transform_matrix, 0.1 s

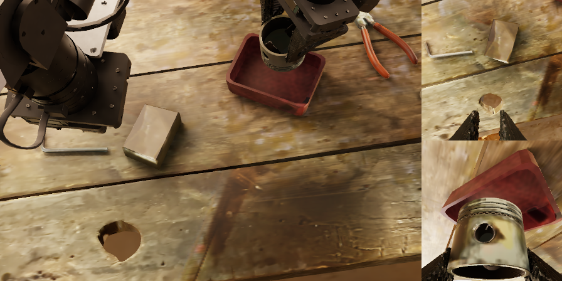R 448 -105 85, -5 39 -92, -94 -32 -9, 55. L 339 110 182, 21 -7 -98, -33 -94 0, 19. Camera -2 6 761, 44 0 -90, -17 -98 -8
right matrix: 0.334 -0.942 -0.046 0.448 -0.862 -0.324 0.390 -0.105 -0.382 -0.091 -0.920 0.085; gripper: 0.055
left matrix: 0.922 -0.327 0.207 0.339 -0.319 -0.945 -0.074 0.110 0.220 0.003 -0.976 0.182; gripper: 0.019

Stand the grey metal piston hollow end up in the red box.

right matrix: 0.309 -0.948 -0.082 0.447 -0.829 -0.310 0.465 -0.093 -0.466 -0.076 -0.882 0.085; gripper: 0.014
left matrix: 0.922 -0.328 0.208 0.339 -0.319 -0.945 -0.075 0.110 0.221 0.003 -0.975 0.182
